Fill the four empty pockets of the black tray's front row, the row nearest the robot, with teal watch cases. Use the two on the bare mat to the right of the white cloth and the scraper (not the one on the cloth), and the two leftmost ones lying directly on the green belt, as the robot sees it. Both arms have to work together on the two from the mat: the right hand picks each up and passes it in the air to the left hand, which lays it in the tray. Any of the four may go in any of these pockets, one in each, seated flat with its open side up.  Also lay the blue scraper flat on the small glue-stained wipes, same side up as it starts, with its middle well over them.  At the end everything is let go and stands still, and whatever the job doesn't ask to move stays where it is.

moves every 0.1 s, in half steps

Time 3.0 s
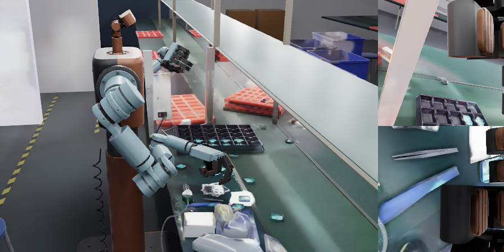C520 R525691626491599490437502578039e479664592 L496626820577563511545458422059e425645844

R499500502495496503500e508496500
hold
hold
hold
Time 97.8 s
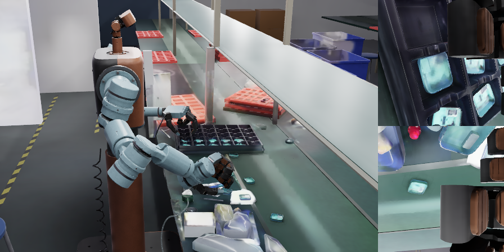C520 R533692607568564464444515419034e466617525 L494689745511599493598490516057e389667809

L511508445528522498500e512522455
L511502438530524497500e513522452
L511500438533526494500e515522446
L512494435532530491500e517520445
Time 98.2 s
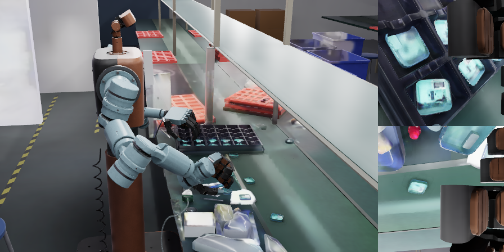C520 R532692607568564464444515419034e466617525 L496691732515598515599486493057e392671799

L513490437535530488500e520518443
L516482436534530485500e523516440
L516478436535532481500e522514436
L512472433531534482500e524510436
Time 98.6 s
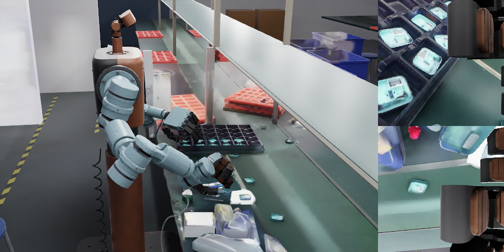C520 R532692607568564464444515419034e466617525 L499687718534587536591480464057e396674786

L512466435530534478500e527508439
L513460437531532474500e527504439
L509458436529532475500e529502440
L509454442527532473500e528498444
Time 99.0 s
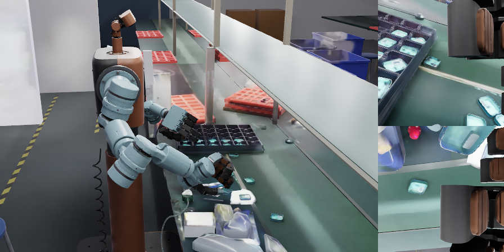C520 R533692607568564464444515419034e466617525 L501679705559568542574475437057e402675774

L507452444523532472500e527496446
L504452447519532472500e526494449
L501454450516530474500e525492453
L499454456516526474500e522490456
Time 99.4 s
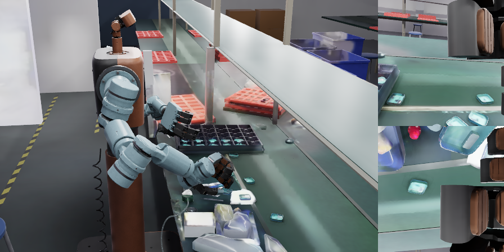C520 R532692607568564464444515419034e466617525 L501669693581547535551473418058e407674764

L495458461514524475500e520490462
L496462465511520478500e518490468
L496466472507518483500e517490472
L494472477505514485500e513492477
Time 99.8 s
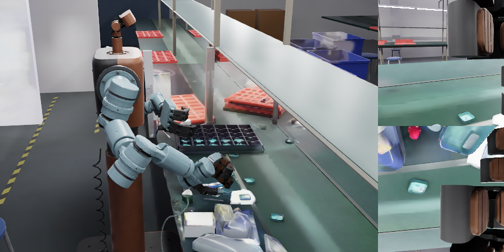C520 R532692607568564464444515419034e466617525 L500662687592530525533473410058e411672757

L496480484504510489500e509494484
L497490491504506495500e507496490
L501494496e504498495
hold
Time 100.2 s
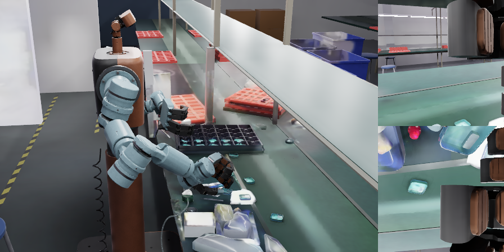C520 R532692607568564464444515419034e466617525 L500660685594526522529474408058e412671756

hold
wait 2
R502500501498498499500e502500501
R505500504497496495500e506502502
R510500509497496491500e511504505
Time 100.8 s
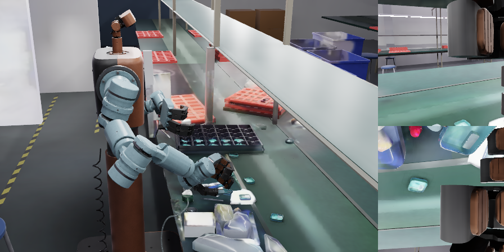C520 R533692607570561464445515418034e467618526 L500660685594526522529474408058e412671755

R512502514495494488500e516508509
R517502520495490484500e522510511
R520502523494488479500e527512515
R521502527493486477500e528512517
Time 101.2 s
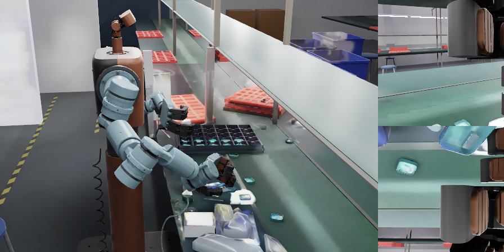C520 R537692611581549467454518413034e472620529 L500660685594526522529474408058e412671755

R523500534491484474500e531514520
R525498541490482470500e535516523
R523496549489480467500e537518528
R521494553490480465500e539518531
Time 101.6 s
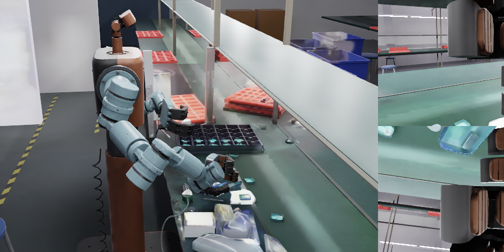C520 R543691620594525476471521407034e479623534 L500660685594526522529474408058e412671755

R520490558491478462500e539518535
R514488563491478460500e541520538
R510486568492476458500e540520541
R505484573493476456500e538520545
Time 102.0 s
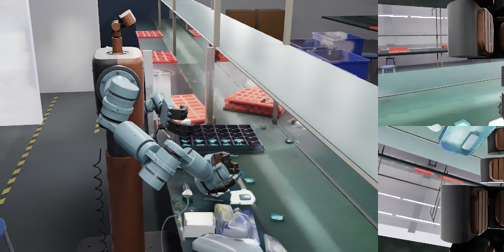C520 R546687633599491492494520402034e487627542 L500660685594526522529474408058e412671755

R499480577495476455500e538520547
R492478579495476455500e535520550
R486476579496476453500e532518552
R480476580498476451500e532518554
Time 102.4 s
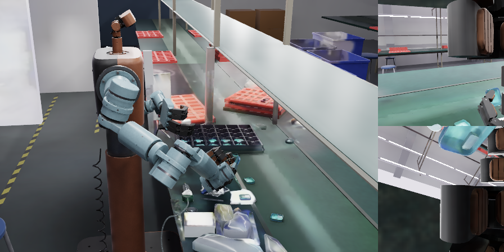C520 R544682649589455511519514403034e494631552 L500660685594526522529474408058e412671755

R471476579500476452500e529518557
R466476577500476454500e525516556
R462476574501478454500e523514555
R457476571504478453500e518514556
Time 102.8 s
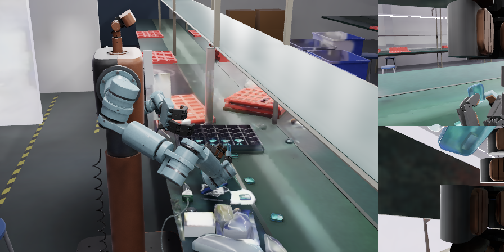C520 R537676665563426523538504408034e499634564 L500660685594526522529474408058e412671755

R452478567503478455500e516512555
R451478562505480458500e513510552
R449482556505482462500e510510549
R451484550507484464500e509508547
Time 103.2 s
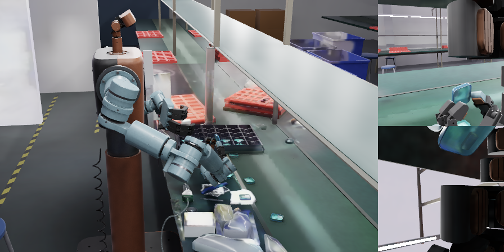C520 R526671677532409526551493414034e502637574 L500660685594526522529474408058e412671755

R453486544506484466500e505508544
R457488539505486470500e505506539
R460490534506488473500e504504535
R466494527505490478500e501504530
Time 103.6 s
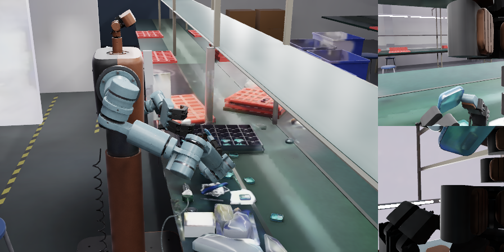C520 R517669685508403524556485419034e503638582 L500660685594526522529474408058e412671755

R473496521503492484500e502502521
R481496515502494488500e502502515
R489498509502496492500e500502508
R495500503e501500504
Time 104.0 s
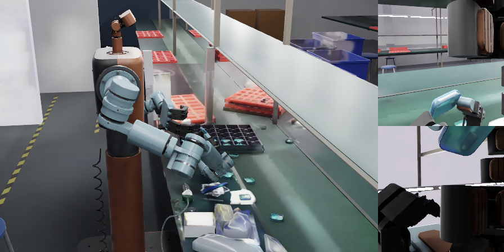C520 R514668687500402522558482420034e503638585 L500660685594526522529474408058e412671755

hold
hold
hold
hold
L506502502499502498500e503502503
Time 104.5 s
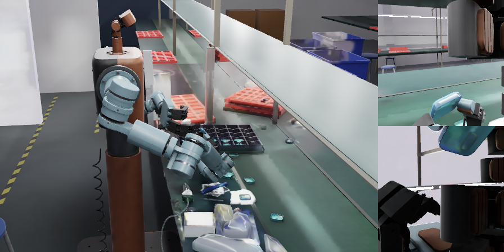C520 R514668687500402522558482420034e503639585 L500660685594526522529474408058e412671756

L520504502499504491500e511502505
L537506507498504485500e520504508
L548506513498504480500e526504510
L552504516498502480500e528504511
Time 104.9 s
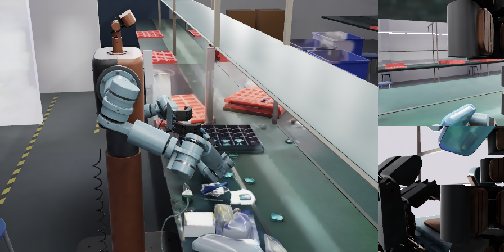C520 R513668687500402522558482420034e503639585 L508660687597513518522469407058e416672757

L547502519497500482500e524504510
L529502513497500489500e515502507
L511502505e506500502
hold
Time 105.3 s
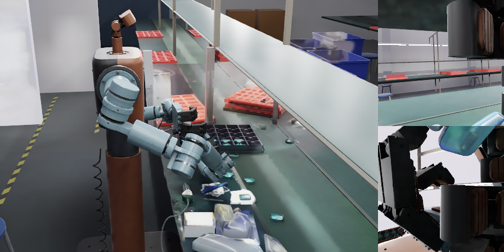C520 R514668687500402522558482420034e503639585 L513661689598507518520467408058e419672758

hold
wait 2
L502502501500500500493
L504504501500500500493
L502504499
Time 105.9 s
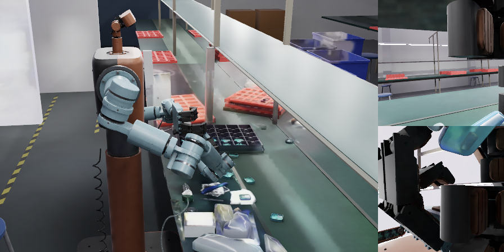C520 R514668687500402522558482420034e503639585 L513661689598507518520467408052e419672758

L502504499
hold
L502502499500500500490
L503500497500500500490
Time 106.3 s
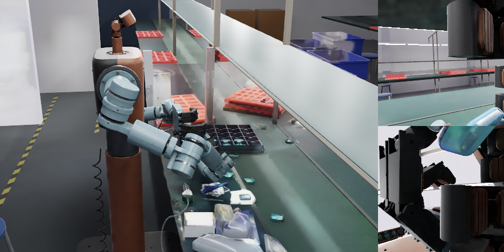C520 R514668688500402522558482420034e503639585 L514662688598507518519467408044e419672758

L503500497
L502500499500500500491
L500500500500500500489
hold
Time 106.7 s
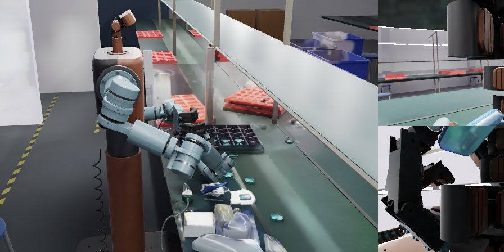C520 R514668687500402522558482420034e503639585 L514662688598507518519467408034e420672758

hold
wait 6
R500500500500500500521
R500498500500500500521
R502500501500500500510
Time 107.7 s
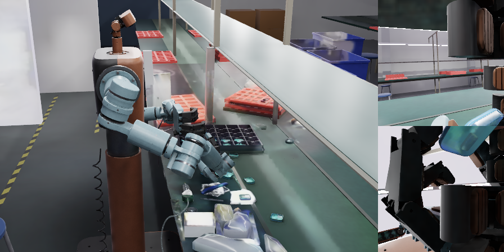C520 R514668687500402522558482420043e503639585 L514662688598507518519467408033e420672758

R502502501500500500505 L500498500
R500502500500500500505 L500486500
R502502501500500500505 L502476501
L502470501
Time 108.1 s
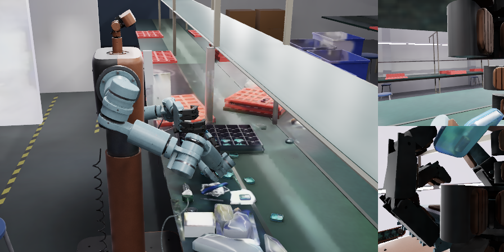C520 R514668688499402522558482420049e503639586 L514658689598507518520466408033e421672758

L500478500
R504500489 L497482503
R507498477 L496482507
R510498474 L498482508
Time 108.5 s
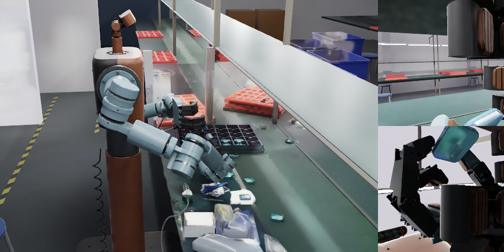C520 R515668685499402522558482420049e503638584 L514654689598507518520466408033e422672757

R510498476 L498484508
R509500478 L498484508
R508500481 L498486506
R514478462500500500509 L494472519
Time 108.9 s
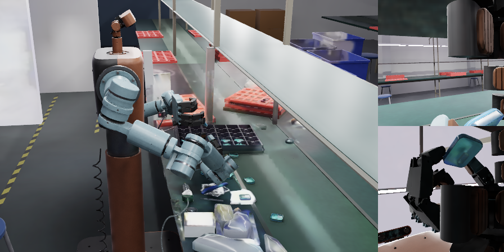C520 R517667680499402522558482420052e503637581 L513650691598507518519466408033e423672757

R521456439500500500509 L490458532
R515470459 L495472522
R505492489 L501492504
hold
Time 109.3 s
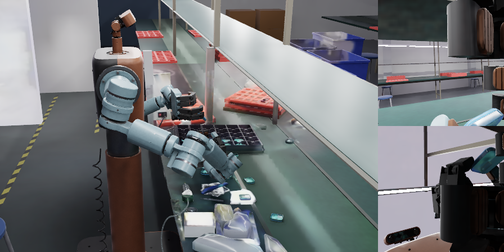C520 R519662673499402521558482420057e504632574 L512646694598507518519466408033e425672759

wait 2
L502500501e500500500
L506500502499496502500e500500500
L511502505496494505500e498500499
L515504507494492506500e497500497
L520504508491488510500e497500497
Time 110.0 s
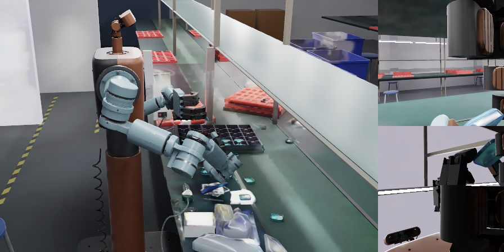C520 R519662673499402521558482420057e504632574 L515647696596511524526464410033e425672758

L524506510490486512500e497500497
L527508513488484513500e495498496
L531510516485482514500e495498496
L535512517485478516500e495498494
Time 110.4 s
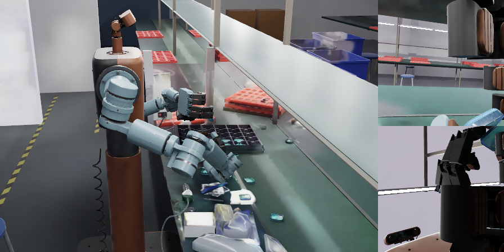C520 R519662673499402521558482420057e504632574 L522649700590524535542459419033e424672758

L535514521484476518500e494498494
L535518523481476519500e494498494
L535522528480474519500e492498493
L535524530480472519500e492498493
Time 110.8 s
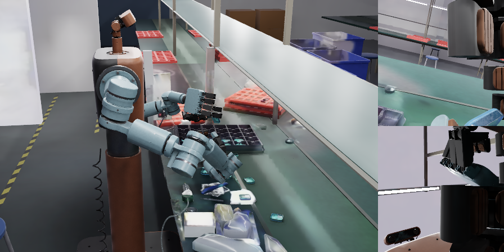C520 R519662673499402521558482420057e504632574 L530653705577543546563456436033e422671756

L532528531477470520500e492498493
L531530535475468521500e492498493
L528534538475468521500e492498493
L525536541475466520500e490498493
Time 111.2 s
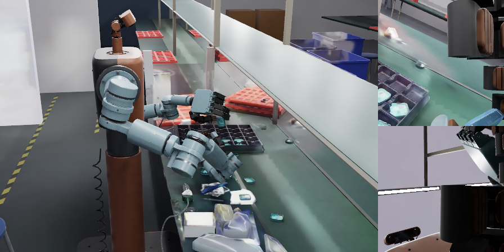C520 R519662673499402521558482420057e504632574 L536659714556564553583457463033e420671755

L520540544473466519500e488498492
L516542545471464518500e488496492
L509544545472462516500e490496493
L505542545473462515500e490496493
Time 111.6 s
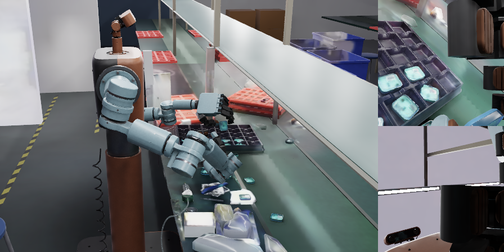C520 R519662673499402521558482420057e504632574 L539668724532580550593464497033e418670753

L499544546473462515500e490496491
L494544548473462513500e490496491
L489544549472462510500e490496493
L484542552475460507500e490496493
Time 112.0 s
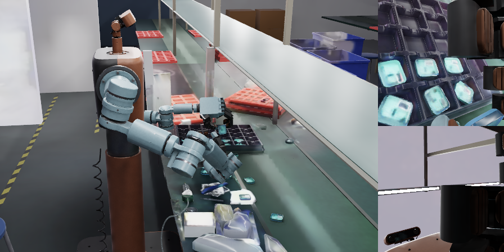C520 R519662673499402521558482420057e504632574 L538677735512592537592475531033e416669751

L476540549477460506500e490496491
L471538546477460506500e490494491
L467534544478460504500e492494491
L466532544481460500500e492496491
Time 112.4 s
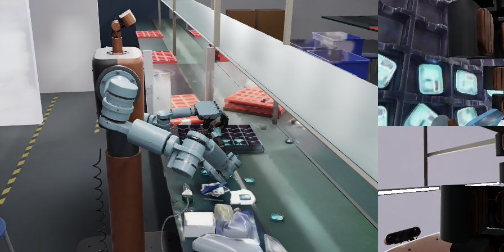C520 R519662673499402521558482420057e504632574 L531685745501597522577485562033e414669750

L461528545482460497500e490496491
L455524543485462495500e490496493
L452522540487464496500e490496493
L451516537487464494500e492496493
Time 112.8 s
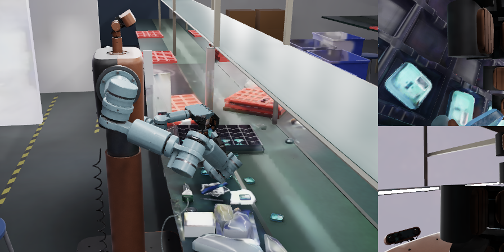C520 R519662673499402521558482420057e504632574 L521690755500599510555492583033e412668748

L450512535490464493500e492496491
L449510530492466491500e492496493
L449506530495470490500e492496493
L450502526497472491500e491496495
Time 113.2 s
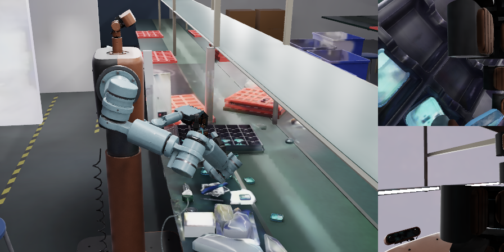C520 R519662673499402521558482420057e504632574 L510691762506600505532493594033e410667747

L449502524497472491500e494496494
L452498521497474489500e494496494
L452496519499476489500e495496496
L455496516500478492500e495496496
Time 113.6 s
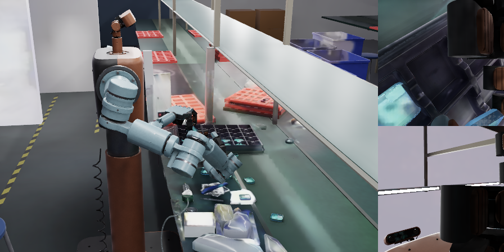C520 R519662673499402521558482420057e504632574 L500690766513599506513493599033e409666746

L460496513500482492500e495496494
L465494510500484492500e495498496
L468494509502486492500e497498497
L475494507502488494500e497498497
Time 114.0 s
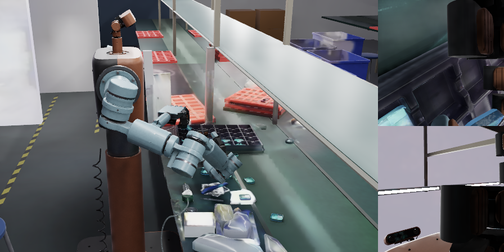C520 R519662673499402521558482420057e504632574 L492689769519598508500491600033e408665745

L480496504501492496500e499498498
L485498502501494496500e498500499
L491500501e500500500
Le500500500
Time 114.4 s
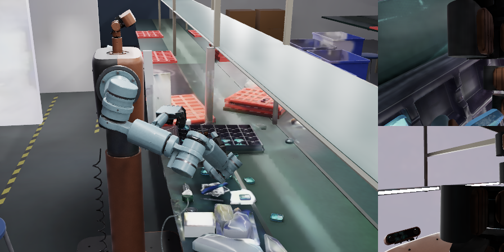C520 R519662673499402521558482420057e504632574 L490689769520597510497491599033e408665745

hold
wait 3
L501512502
L503524503
L504526501
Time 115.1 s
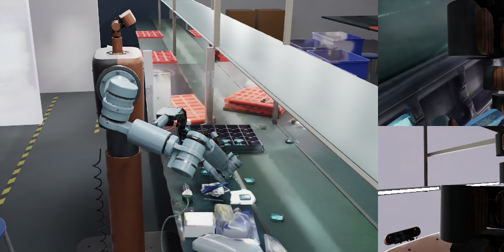C520 R519662673499402521558482420057e504632574 L490691769521597510497491600033e409665745

L503526503
L503528503e516510515
L503528503e518510516
L506516502
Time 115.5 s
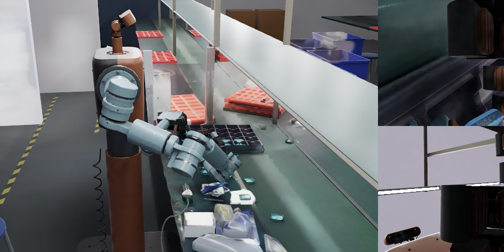C520 R519662673499402521558482420057e504632574 L491697769521597510497491600033e412667747

L502508501
L500506500
L500506500498500499514
L500504500498500499514
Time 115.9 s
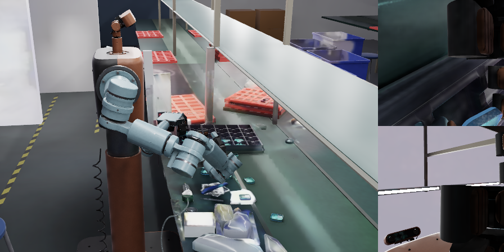C520 R519662673499402521558482420057e504632574 L491698769521597509497491600037e412667747

L499500498500500500515e507506511
L495498494500500500513e507506511
L499484498500500500508
L500472500
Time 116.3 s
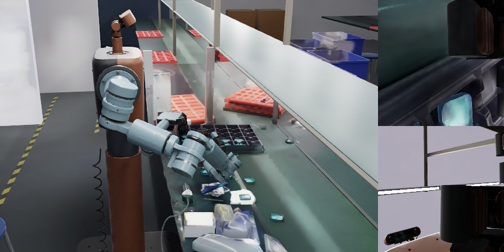C520 R519662673499402521558482420057e504632574 L490696769521597509496491600050e413667748

L501444498500500500509
L501420498500502500509
L502450501
L502488501
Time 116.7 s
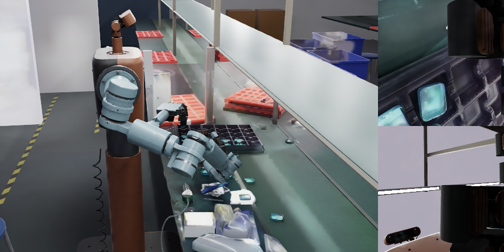C520 R519662673499402521558482420057e504632574 L491685769521597509498491600057e411667749

hold
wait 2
R502498501499502502500e499498498
R509490505502506507500e499500498
R519482512509510513500e499506504
